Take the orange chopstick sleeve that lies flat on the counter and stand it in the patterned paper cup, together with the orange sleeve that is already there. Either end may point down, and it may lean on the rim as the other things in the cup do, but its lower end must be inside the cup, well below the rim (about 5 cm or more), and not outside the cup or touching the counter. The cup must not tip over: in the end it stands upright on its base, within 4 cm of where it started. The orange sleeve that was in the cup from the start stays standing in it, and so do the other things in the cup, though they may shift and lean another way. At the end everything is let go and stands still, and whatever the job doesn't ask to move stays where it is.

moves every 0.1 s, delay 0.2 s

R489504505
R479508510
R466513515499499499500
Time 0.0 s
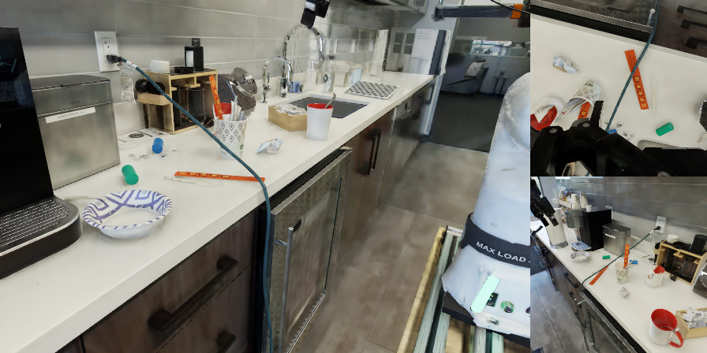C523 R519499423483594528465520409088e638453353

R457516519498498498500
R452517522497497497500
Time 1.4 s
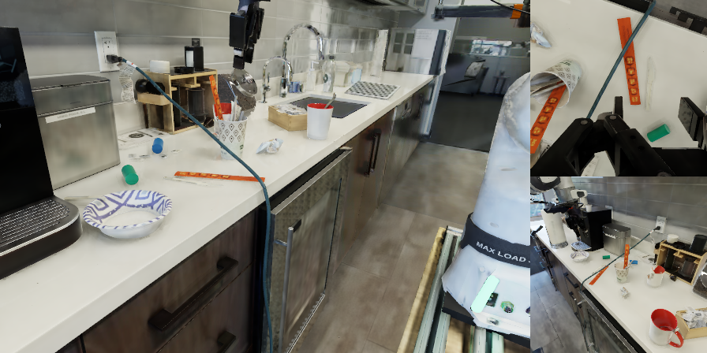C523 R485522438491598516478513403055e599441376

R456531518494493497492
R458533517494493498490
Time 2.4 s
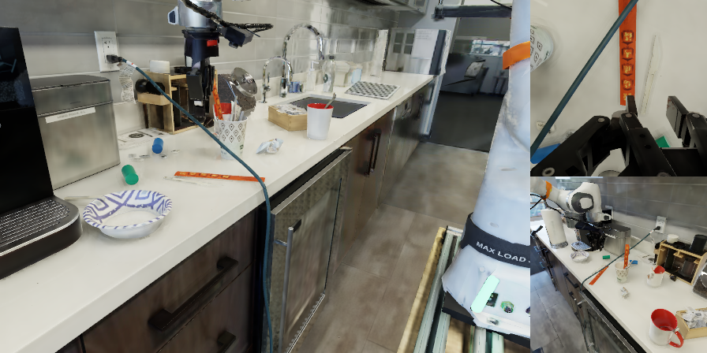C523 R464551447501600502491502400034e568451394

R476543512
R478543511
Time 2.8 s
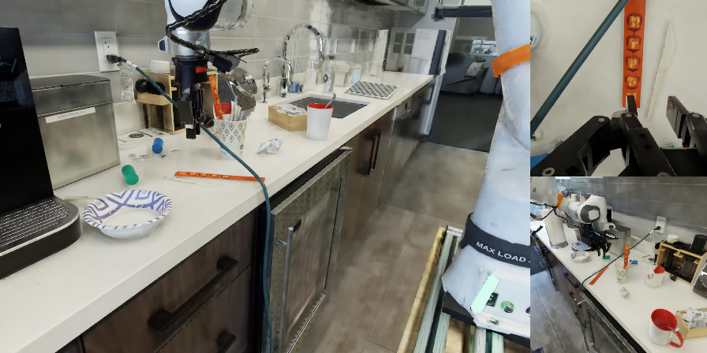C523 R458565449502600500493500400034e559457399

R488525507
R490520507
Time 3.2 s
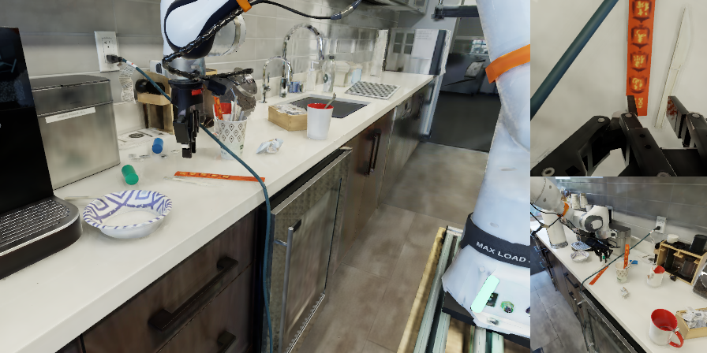C523 R456575450502600500493500400034e555462402

R493513506
R493510506
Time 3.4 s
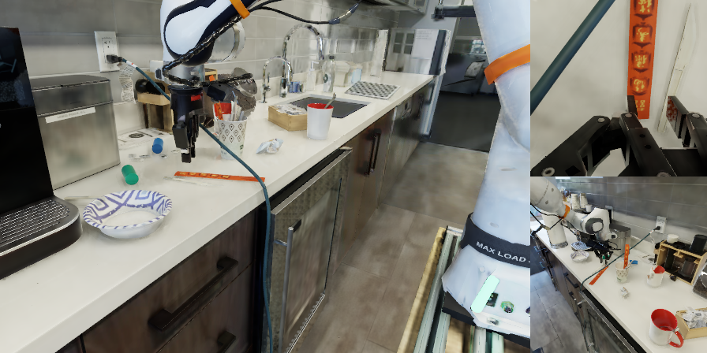C523 R456578450501600500493500400034e554463402

R493509506
R493507506
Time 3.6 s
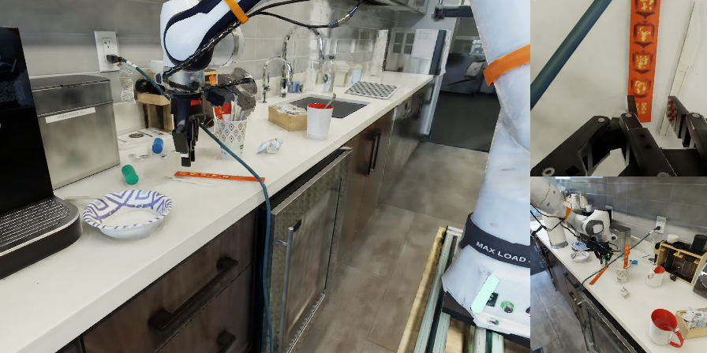C523 R456580450501600499493500400034e553463403

R494507506
R494507506
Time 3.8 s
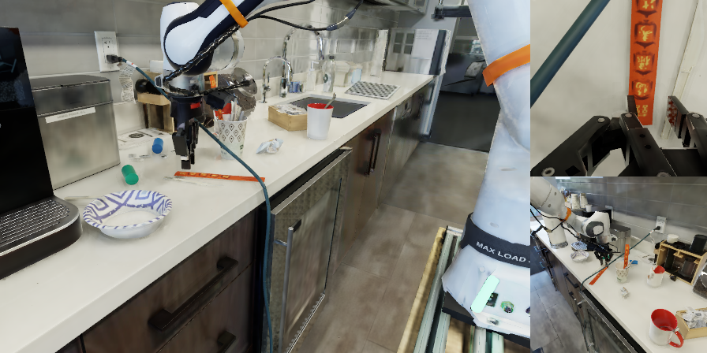C523 R455582450501600499493499400034e552464403

R494505506
R494502505
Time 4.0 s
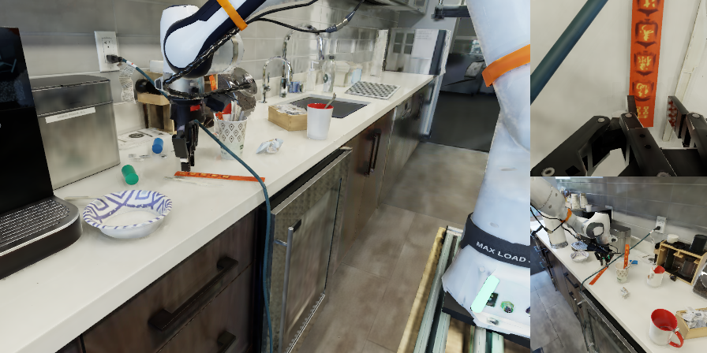C523 R455583450501600499493499400034e552465403

R494499505
R494498505
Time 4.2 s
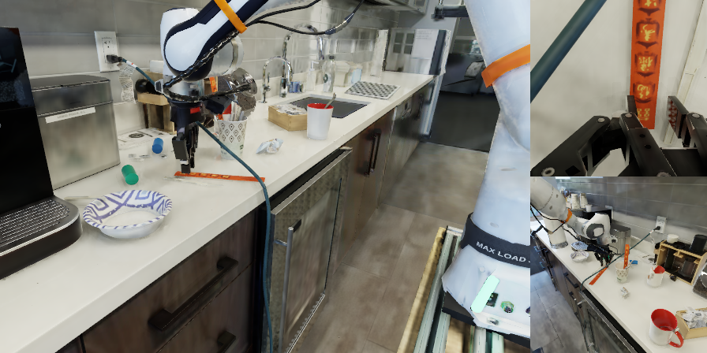C523 R455584450501600499493499400034e551465404

R495497505
R495498505
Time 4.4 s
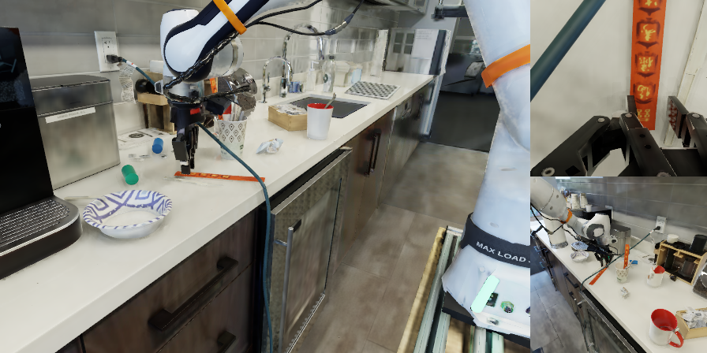C523 R455584450501600499493499400034e551465404

R496498504
R497499503
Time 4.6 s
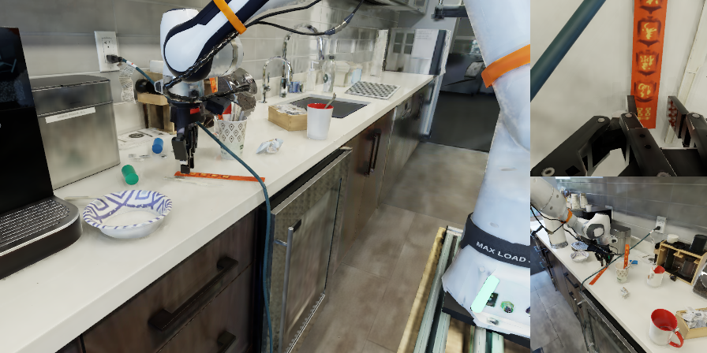C523 R455584451501600500494500400034e551465404

R498500501
hold
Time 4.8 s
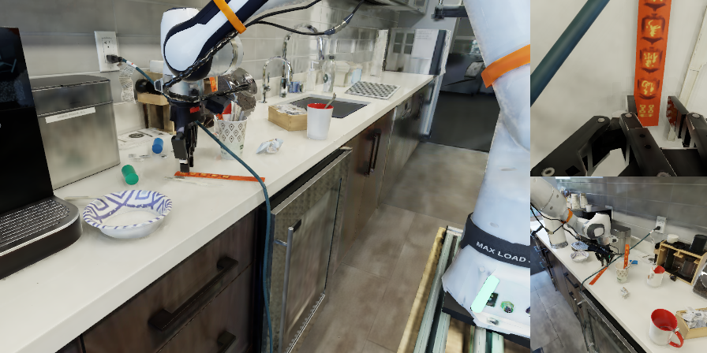C523 R454583452500600500494500400034e551465404

hold
hold
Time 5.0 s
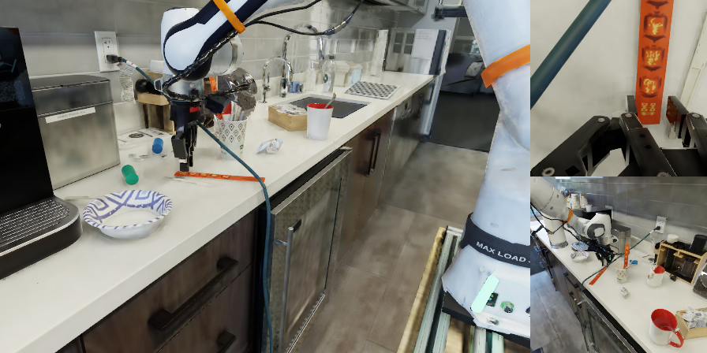C523 R454583452500600500494500400034e551465404

hold
hold
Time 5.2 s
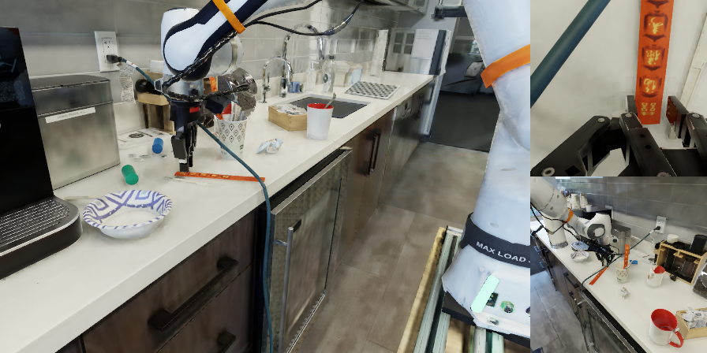C523 R454584452500600499494499400034e551466404

R500503500
R500506501
R500508502
R500510502500501500500
R500509502
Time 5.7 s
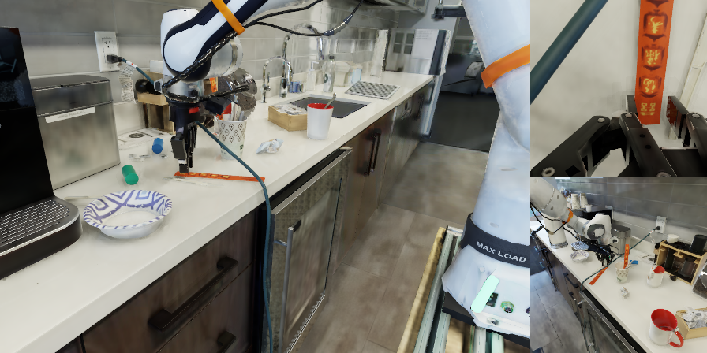C523 R454584452500600499494499400034e551466404

R500508501
R500507501
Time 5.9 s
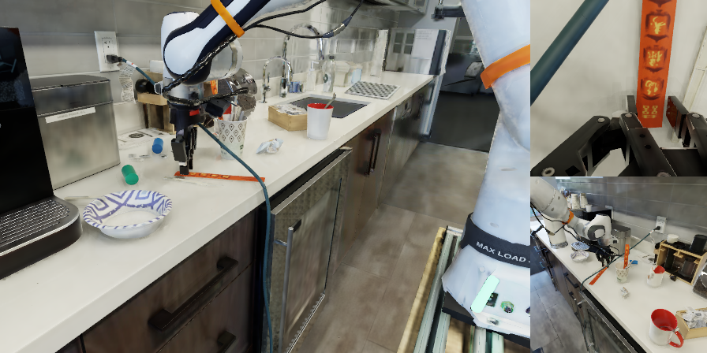C523 R454586452500600499494499400034e550467404

R500506500
R500505500
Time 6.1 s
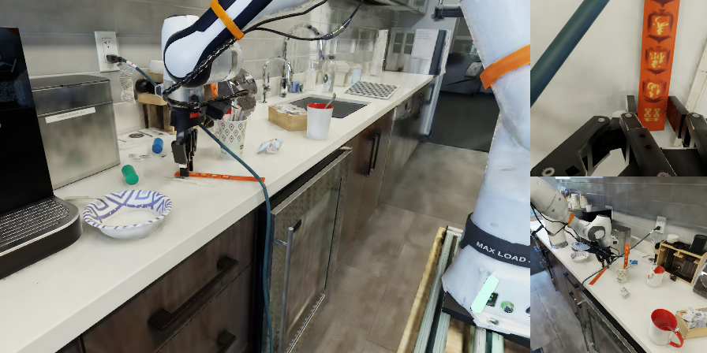C523 R454587452500600499494499400034e550467405

R500505500
R500507500
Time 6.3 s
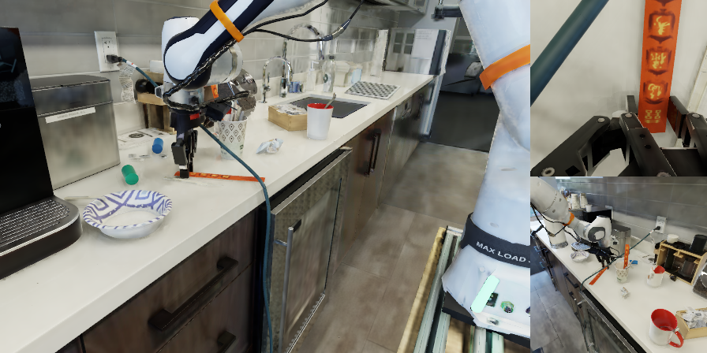C523 R454588452500600499494499400034e550467405

R500509500
R500509500500501499466
R500509500500501499466
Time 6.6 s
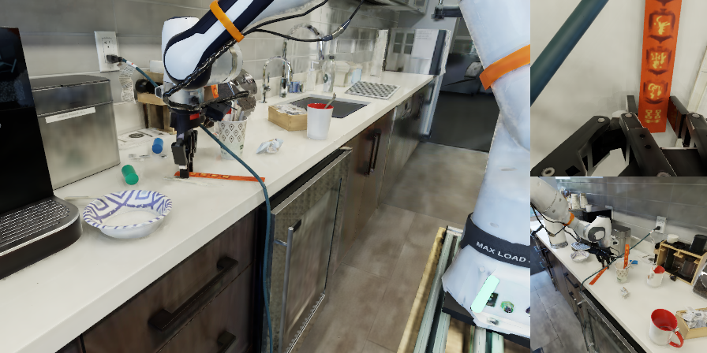C523 R454588452500600499494499400034e550467405

R501509499500501499469
R501509497500500499479
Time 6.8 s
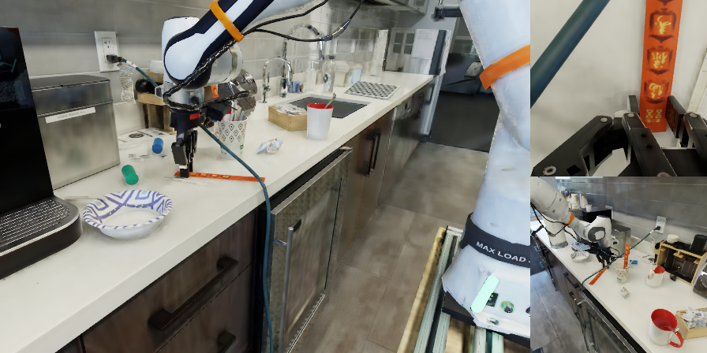C523 R454587453499600500493500400020e550467405

R501509496500500499482
R501509496500500499482
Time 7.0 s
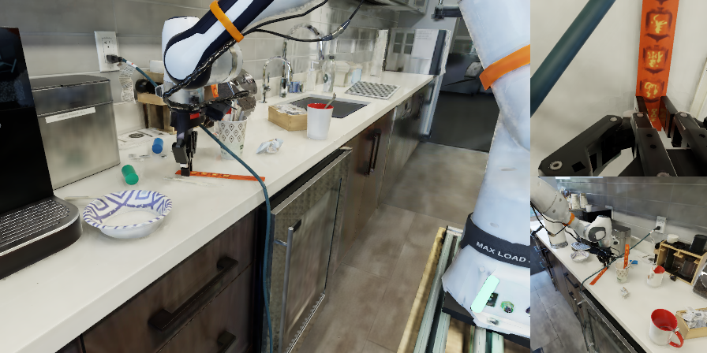C523 R454587453499600500493500400018e549467405

R501509496500500499482
R501509496
R501509496
R501509496
R501509496
R497499497500501502490
R493488497499502506490
R484472498499503513490
R480457499498504520490
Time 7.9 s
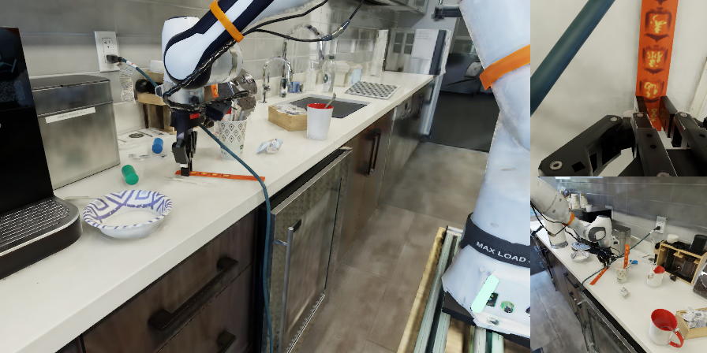C523 R453587453498600500493500400018e549467405

R481444499498504524490
R487437498497504525490
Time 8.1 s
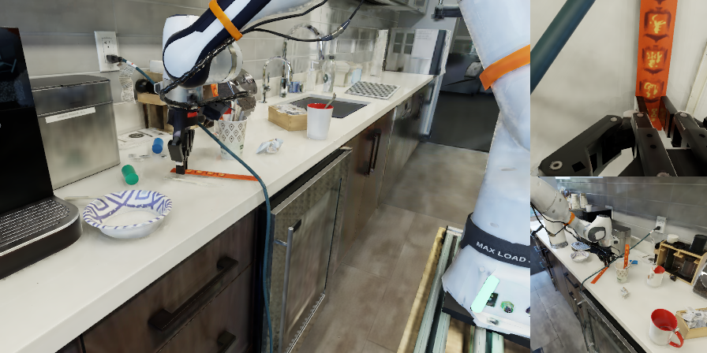C523 R447584453489599499491498400017e550466405

R494434497498504525490
R499434495498504525490
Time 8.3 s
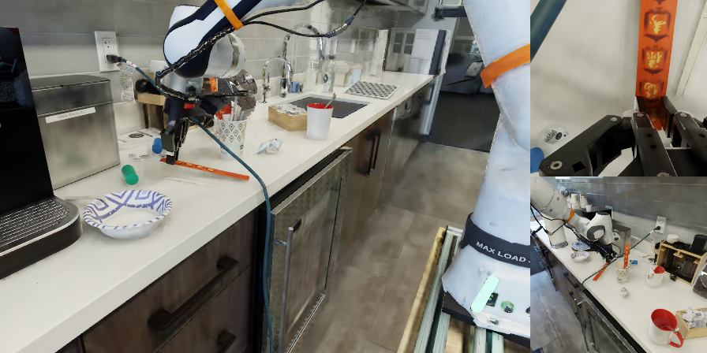C523 R442576454476597498489495401017e554464405

R504435493499504525490
R508436492500503524490
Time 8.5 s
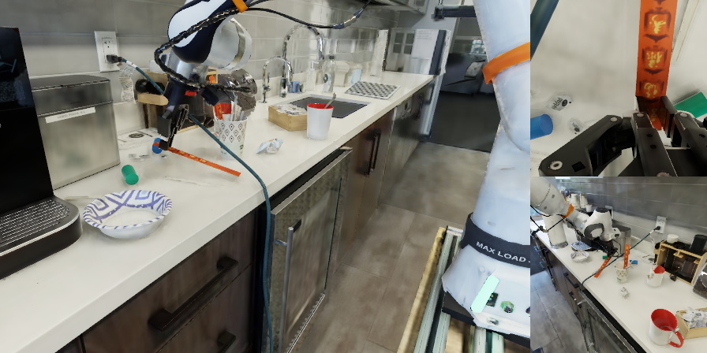C523 R439567455462593497487492401017e558460404

R514436492501503524490
R518436493502502524490
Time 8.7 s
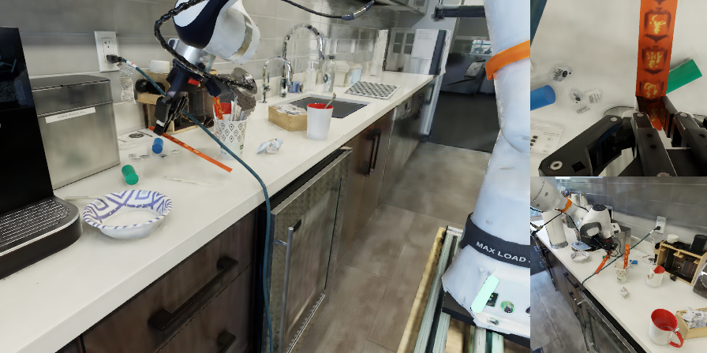C523 R437558455450586497485488402017e562457403

R526435494503502524490
R531435495504502523490
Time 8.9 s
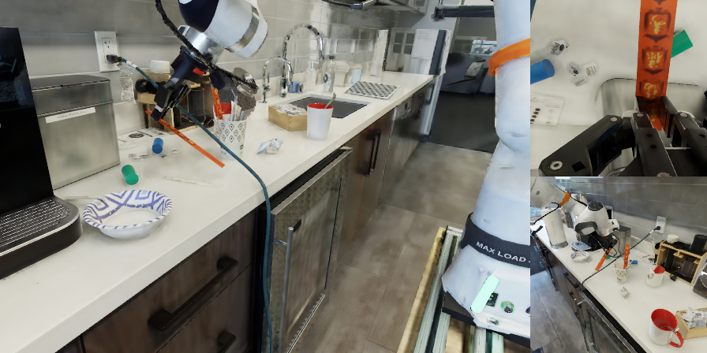C523 R436549455438578498485485402017e567453401

R540435497506501523490
R545435499508500523490
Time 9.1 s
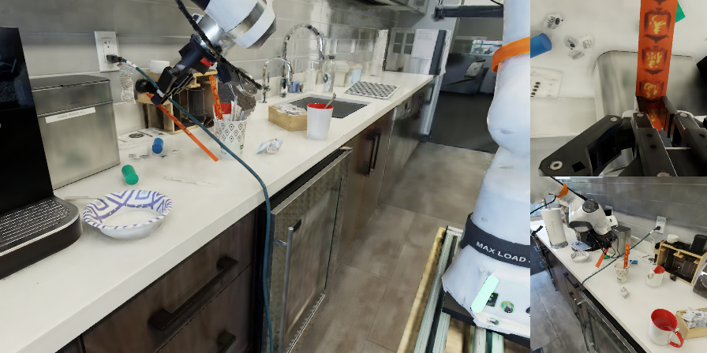C523 R438539456428569499485483403017e572450398

R553437502510498522490
R557439505512497522490
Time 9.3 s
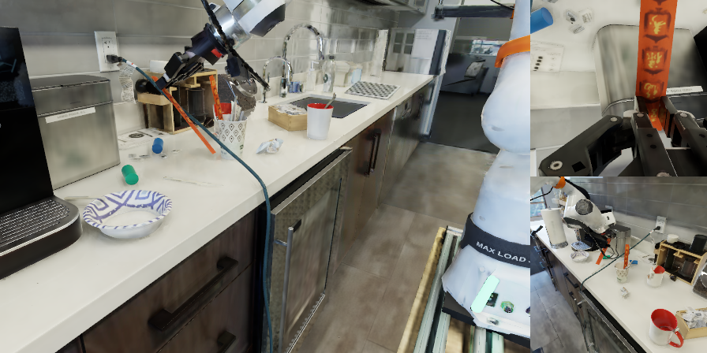C523 R442530458419559502485483403017e577447394

R562445511513496522490
R565451515514496523490
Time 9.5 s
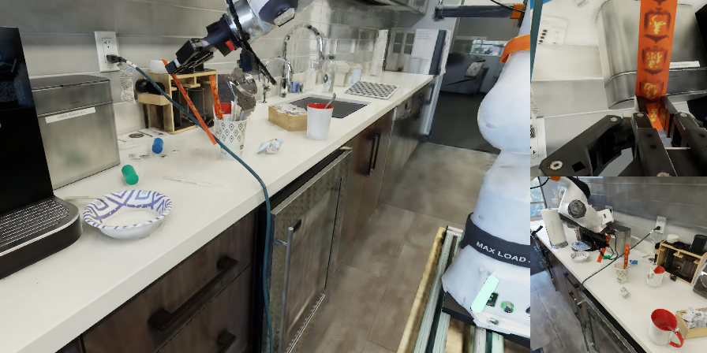C523 R448521460413549504487486402017e582444389

R561463517513496521490
R555472516512497519490
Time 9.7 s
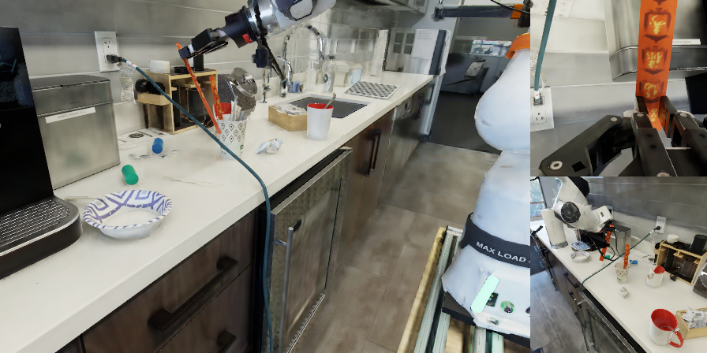C523 R456514464408538506489490401017e587443384

R547479513510497517490
R542483513509497516490
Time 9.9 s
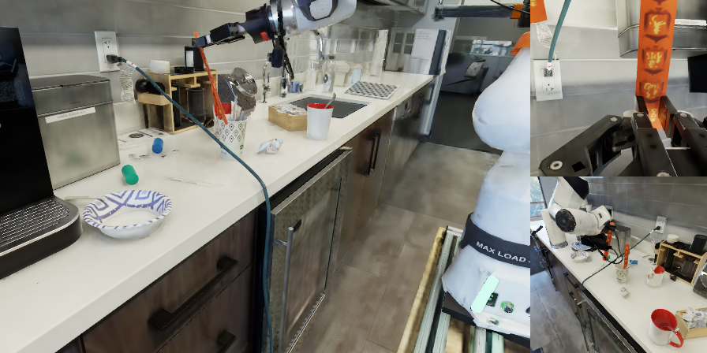C523 R464509470404527508491494401017e591442381

R538486512508497515490
R534489511507497514490
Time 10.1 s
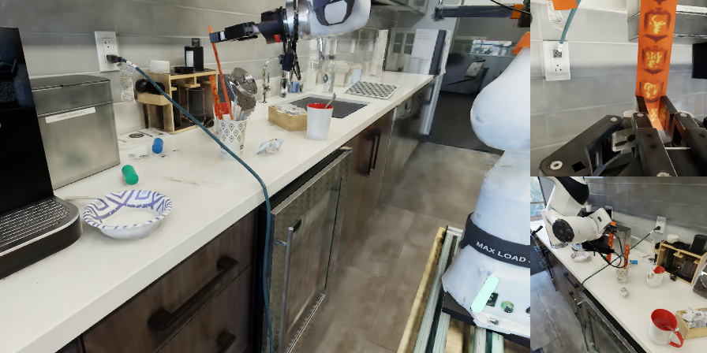C523 R470507473402519508491498400017e592442381

R529491509506497512490
R523494506504498510490
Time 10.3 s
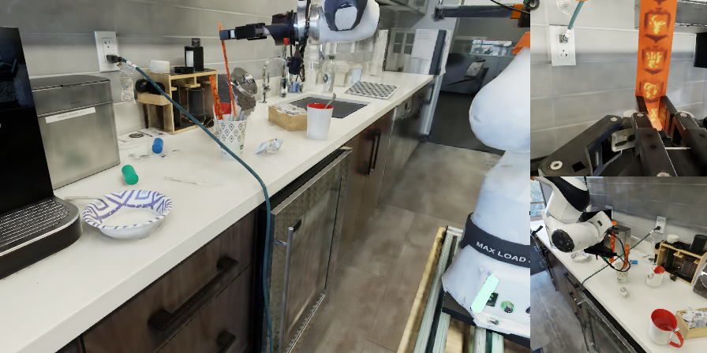C523 R475505477401511508492500400017e593442382

R518496503503498509490
R514498501503498508490
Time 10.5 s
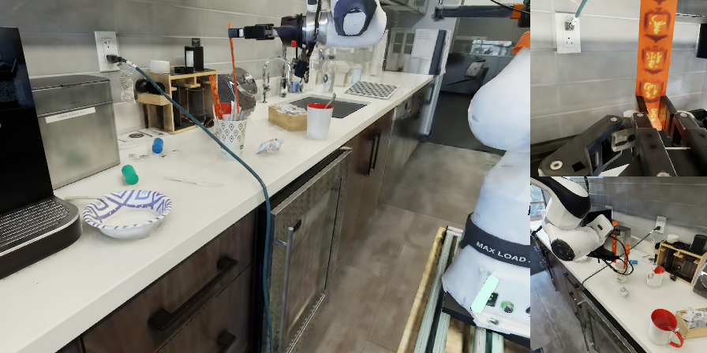C523 R479504480401506508492502400017e594442383

R512498499502497506490
R511498498502497505490
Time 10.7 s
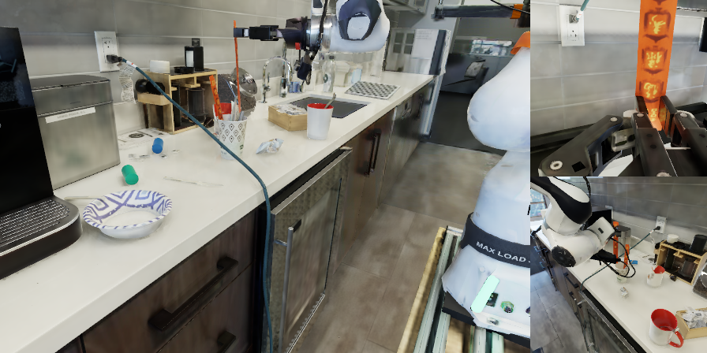C523 R481504481400502508492503400017e594442385

R511498498502498505490
R510497498502498505490
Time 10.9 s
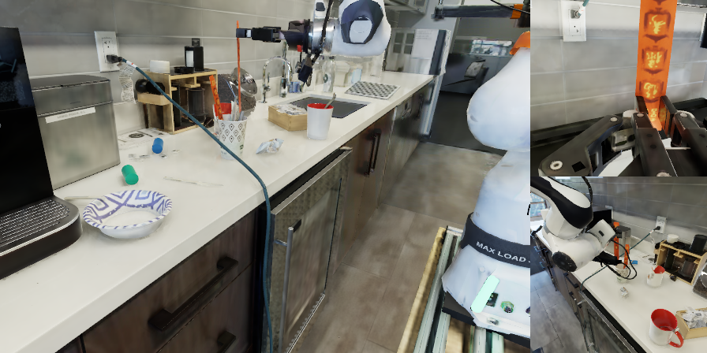C523 R482504483400500508492503400017e594442386

R510498498501498505490
R509498496501498504490
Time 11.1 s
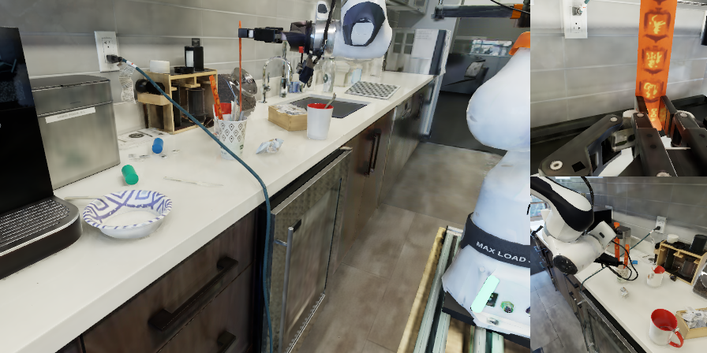C523 R483504484400498508492503400017e594442387

R507498494501498503490
R504498492501498503490
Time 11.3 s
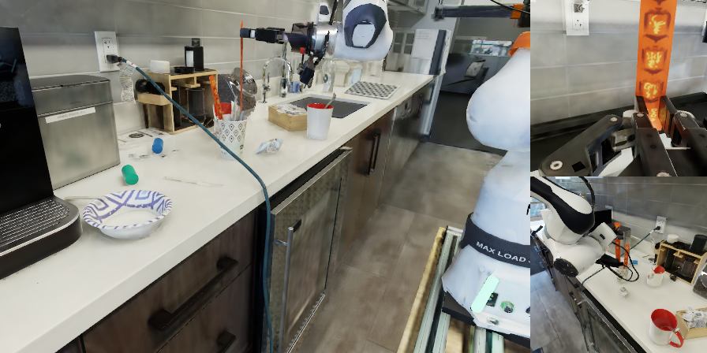C523 R484504484400497508492503400017e594442388

R503497491501498502490
R503497491501498502490
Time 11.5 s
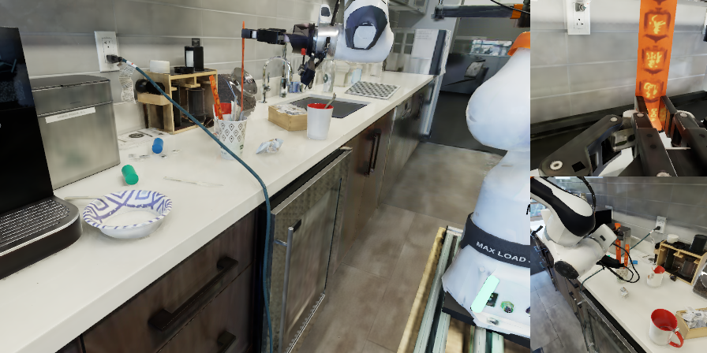C523 R485504485400496508492503400017e594442388

R503498492
R503499494
